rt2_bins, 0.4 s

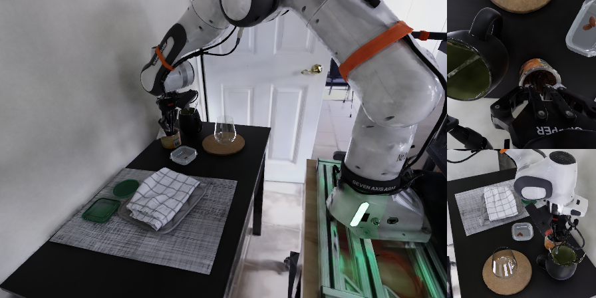R 687 -249 58, 10 -1 -100, -5 100 -1, 10. Camera 170 510 521, 29 -79 -54, -95 -31 -5

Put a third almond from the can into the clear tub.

0 128 128 137 129 129 127 255
